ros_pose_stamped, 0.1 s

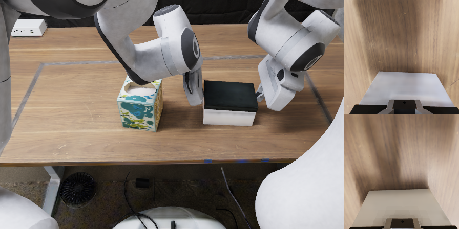R 470 -290 83, -1 40 -92, -99 9 5, 0. L 483 -107 92, -8 -35 -93, 100 -7 -6, 0. Camera -127 -16 695, 66 0 -76, -2 -100 -2
right_pose: {position: {x: 0.4699, y: -0.2903, z: 0.0832}, orientation: {x: -0.658, y: 0.725, z: 0.155, w: 0.132}}
right_gripper: {position: 0.0000}
left_pose: {position: {x: 0.4834, y: -0.1070, z: 0.0923}, orientation: {x: 0.716, y: 0.674, z: -0.152, w: 0.100}}
left_gripper: {position: 0.0000}

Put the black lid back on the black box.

right_pose: {position: {x: 0.4698, y: -0.2810, z: 0.0784}, orientation: {x: -0.664, y: 0.721, z: 0.138, w: 0.139}}
left_pose: {position: {x: 0.4838, y: -0.1174, z: 0.0826}, orientation: {x: 0.719, y: 0.664, z: -0.154, w: 0.132}}
